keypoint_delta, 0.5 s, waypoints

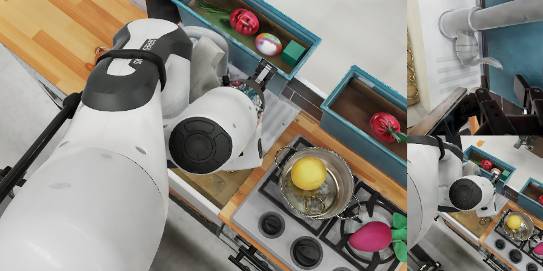R 93 759 332, 28 78 56, 54 -61 59, 38. Camera 984, 0 95 30, 100 0 0

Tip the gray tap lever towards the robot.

R503516501504500498498507494
